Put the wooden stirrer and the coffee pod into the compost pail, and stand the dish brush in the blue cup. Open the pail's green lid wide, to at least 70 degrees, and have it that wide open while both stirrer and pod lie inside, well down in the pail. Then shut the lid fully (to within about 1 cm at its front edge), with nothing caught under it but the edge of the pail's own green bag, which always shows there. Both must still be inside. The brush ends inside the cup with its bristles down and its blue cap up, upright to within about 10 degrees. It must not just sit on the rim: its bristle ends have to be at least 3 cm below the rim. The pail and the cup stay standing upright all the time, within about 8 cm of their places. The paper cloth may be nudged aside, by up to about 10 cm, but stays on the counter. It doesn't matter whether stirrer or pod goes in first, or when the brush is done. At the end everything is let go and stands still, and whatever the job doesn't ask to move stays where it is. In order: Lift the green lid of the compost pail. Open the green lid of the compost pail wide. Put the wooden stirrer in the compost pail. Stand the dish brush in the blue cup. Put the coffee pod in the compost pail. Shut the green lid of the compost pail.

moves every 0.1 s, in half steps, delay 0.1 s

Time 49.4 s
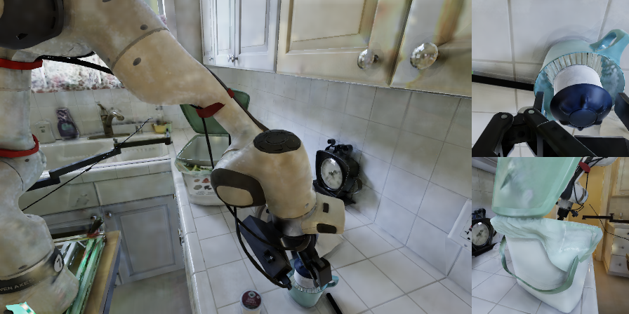C523 R543615344529595511463500593076e430488349

R506500501
R504498501
hold
hold
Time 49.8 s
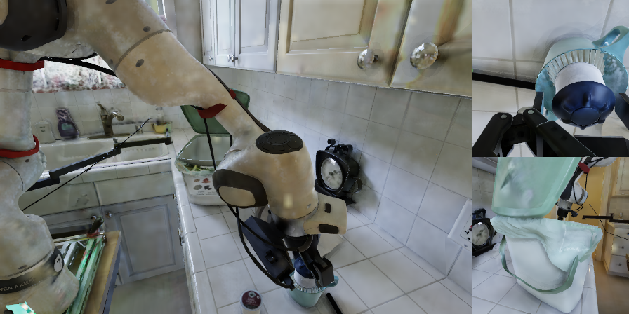C523 R544615344529595511462501593076e431488350

hold
hold
hold
hold
hold
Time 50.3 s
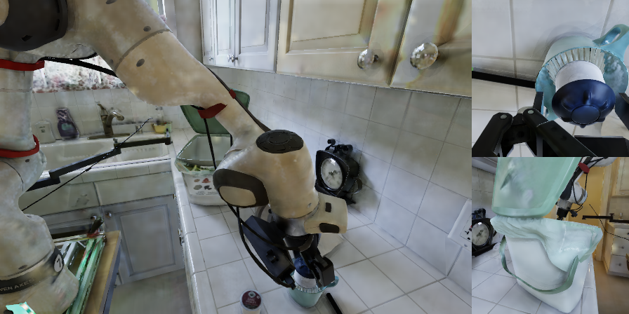C523 R544615345529595511462501592076e431488350

hold
hold
hold
hold
